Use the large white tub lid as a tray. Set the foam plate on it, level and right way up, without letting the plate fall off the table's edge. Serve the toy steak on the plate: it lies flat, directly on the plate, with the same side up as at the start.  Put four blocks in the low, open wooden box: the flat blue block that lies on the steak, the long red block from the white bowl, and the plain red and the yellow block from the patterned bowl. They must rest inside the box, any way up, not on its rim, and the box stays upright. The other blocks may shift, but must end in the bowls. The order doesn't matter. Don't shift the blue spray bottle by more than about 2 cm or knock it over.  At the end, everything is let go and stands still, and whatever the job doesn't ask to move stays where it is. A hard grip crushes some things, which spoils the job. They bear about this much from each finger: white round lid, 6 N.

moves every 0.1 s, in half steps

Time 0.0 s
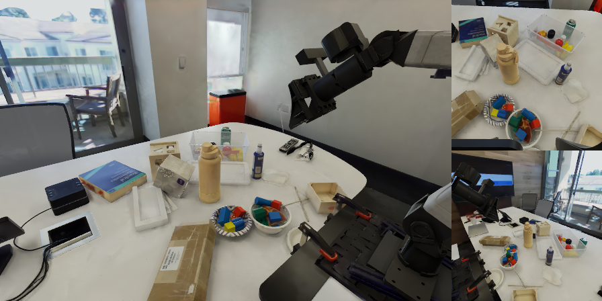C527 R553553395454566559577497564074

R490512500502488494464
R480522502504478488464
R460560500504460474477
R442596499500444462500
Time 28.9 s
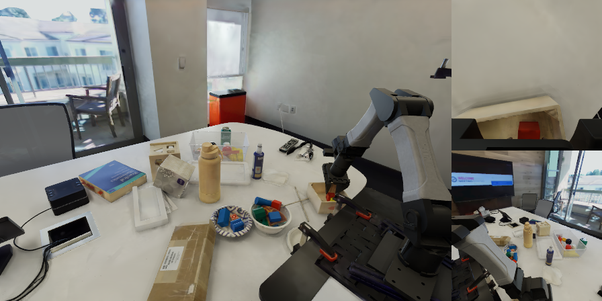C527 R619644438505593537599499487038

R484354486
R472360472500496500512
R460378456496492500512
R437426435492462496506
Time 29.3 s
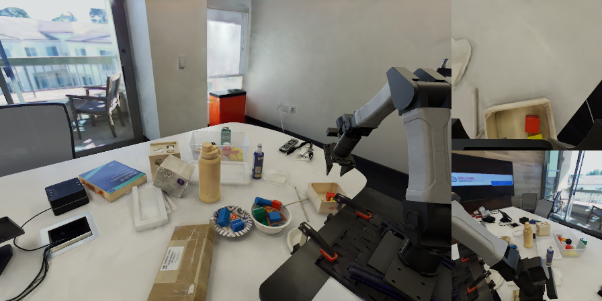C527 R616622440505590544600499491051

R421464419490436490500
R405490407492416488500
R397496409494406488500
R393490417500402488500
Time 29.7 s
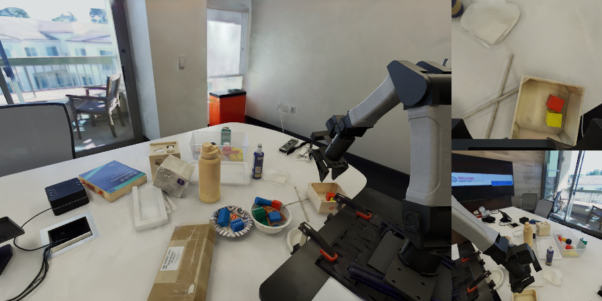C527 R602622426493593537595495529049

R395480433508400490500
R395476435510402492500
R397478433510406492500
R399478431510410494500
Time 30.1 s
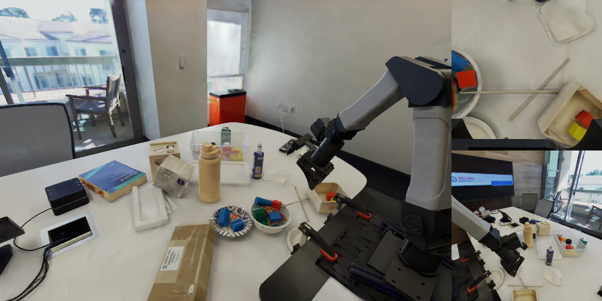C527 R585620414480593532570491571049

R399478429508412494500
R401476427508412494500
R403476425508412494500
R405478421506412492500
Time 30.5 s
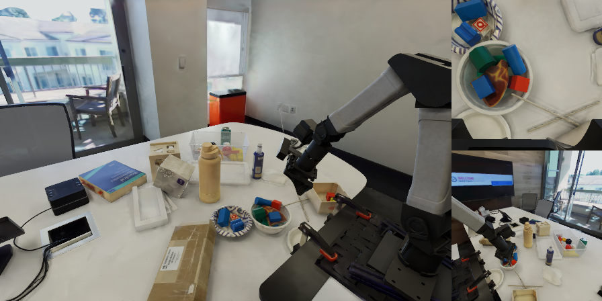C527 R567618405469592525531485594049

R407482419506412492500
R417492435508422494500
R425498453510432498500
R442522473508460502500
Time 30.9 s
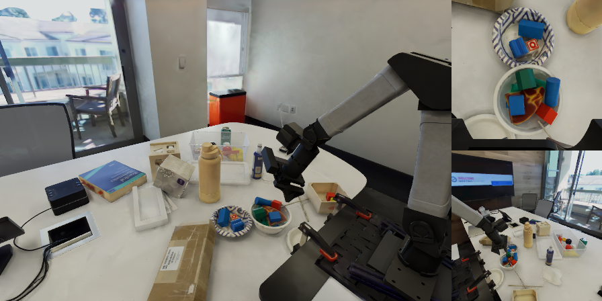C527 R553617396463592515492481598049

R452546487506482504500
R478566486498494500500
R500576476492498494500
R508550478492500494500
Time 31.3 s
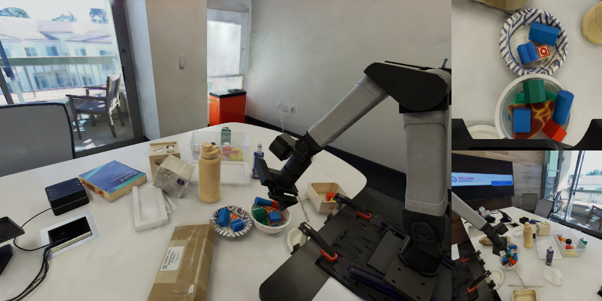C527 R549626394464592512486482597049

R504524486
R500506492
R498502492
R500502490
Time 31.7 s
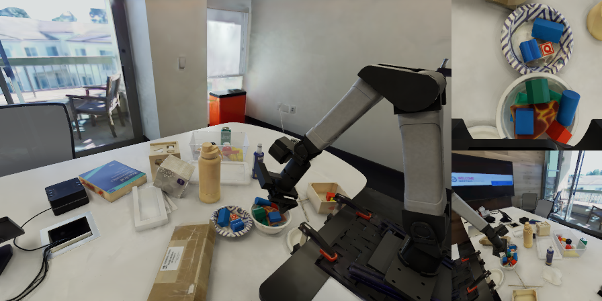C527 R550628394464592512486482597049

R500502490
R502502488
R504502490
R502500494
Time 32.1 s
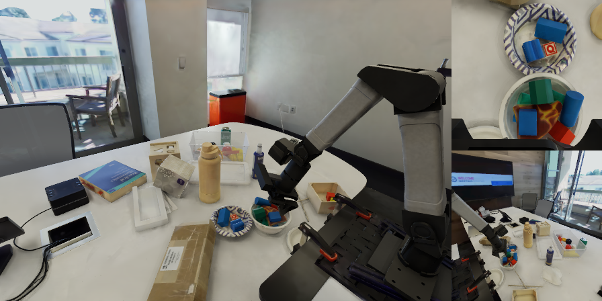C527 R550628393464593511486483598049

hold
R498496502
R498496502
hold
R498496502
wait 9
R490510508504500502500
R482524516506502504500
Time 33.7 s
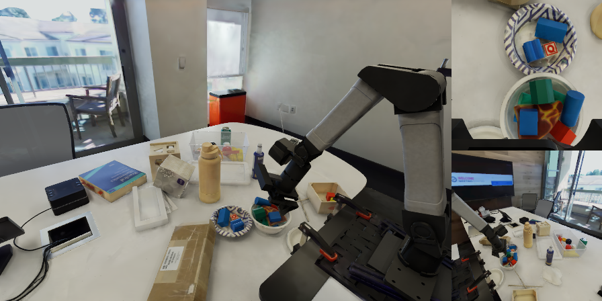C527 R549628393464592511487483598049

R482538518504502504500
R486554514
R494556508
R494550508498502498500
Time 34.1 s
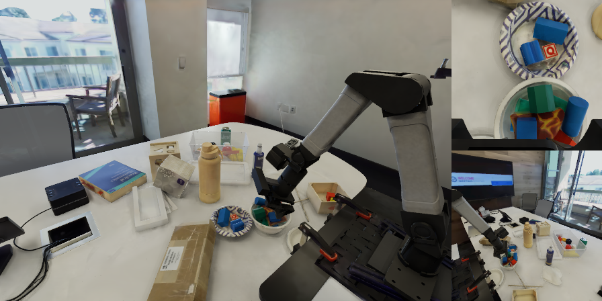C527 R548633394463592512487482597049

R496542506
R498540504498502498500
R500532502
R500526500
